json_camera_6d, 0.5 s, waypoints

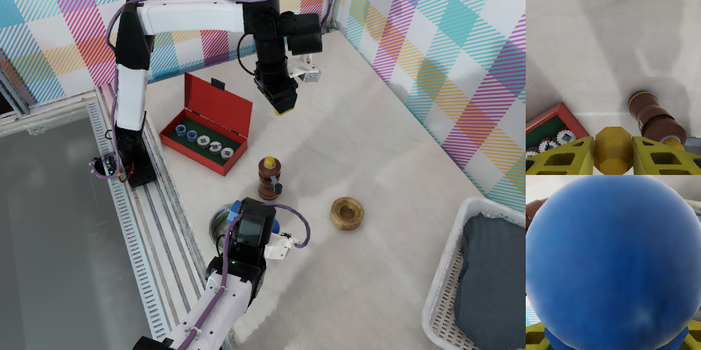R -37 91 856, -7 -33 94, -36 89 28, 50. L 38 -154 898, 15 59 79, 46 67 -59, 22. Camera 865, 0 -56 -83
{"right": {"position": [-0.037, 0.091, 0.856], "rotation": [0.930, 0.321, 0.181, -0.362, 0.888, 0.284], "gripper": 0.050}, "left": {"position": [0.038, -0.154, 0.898], "rotation": [0.873, -0.456, 0.171, 0.462, 0.665, -0.586], "gripper": 0.022}}

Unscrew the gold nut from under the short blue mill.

{"right": {"position": [-0.015, 0.076, 0.860], "rotation": [0.961, 0.269, 0.068, -0.272, 0.860, 0.432], "gripper": 0.038}, "left": {"position": [0.042, -0.129, 0.974], "rotation": [0.947, -0.296, 0.125, 0.313, 0.769, -0.557], "gripper": 0.016}}
